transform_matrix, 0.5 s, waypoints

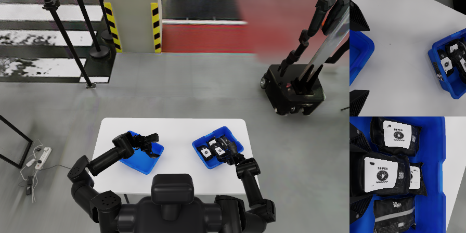R 497 -358 48, 56 33 -76, 50 -86 0, 68. L 477 90 174, 18 -54 -83, -98 -12 -13, 94. Camera -120 -17 1431, 57 0 -82, 1 -100 0
right matrix: 0.657 0.504 0.561 0.497 0.383 -0.864 0.327 -0.358 0.649 0.001 -0.761 0.048; gripper: 0.068
left matrix: 0.026 -0.984 0.177 0.477 -0.836 -0.119 -0.536 0.090 0.549 -0.134 -0.825 0.174; gripper: 0.094

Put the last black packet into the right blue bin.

right matrix: 0.664 0.497 0.558 0.496 0.380 -0.868 0.321 -0.359 0.644 -0.001 -0.765 0.047; gripper: 0.082
left matrix: 0.026 -0.984 0.176 0.477 -0.836 -0.118 -0.536 0.090 0.548 -0.133 -0.826 0.174
